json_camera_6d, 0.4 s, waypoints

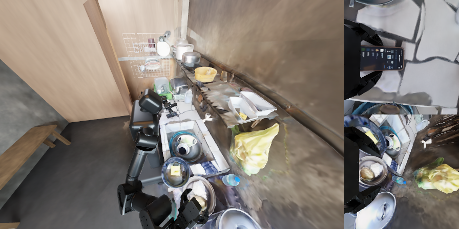R 152 466 538, 64 6 77, 64 51 -57, 94. L 2 13 1459, 27 61 74, 41 63 -66, 85. Camera 1013, 0 -73 -68
{"right": {"position": [0.152, 0.466, 0.538], "rotation": [0.426, -0.857, -0.291, 0.642, 0.513, -0.569], "gripper": 0.094}, "left": {"position": [0.002, 0.013, 1.459], "rotation": [0.874, -0.479, 0.084, 0.407, 0.627, -0.664], "gripper": 0.085}}

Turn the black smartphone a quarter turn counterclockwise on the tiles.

{"right": {"position": [0.152, 0.466, 0.538], "rotation": [0.426, -0.857, -0.291, 0.642, 0.513, -0.569], "gripper": 0.094}, "left": {"position": [0.001, 0.014, 1.458], "rotation": [0.735, -0.633, 0.244, 0.639, 0.525, -0.562], "gripper": 0.066}}
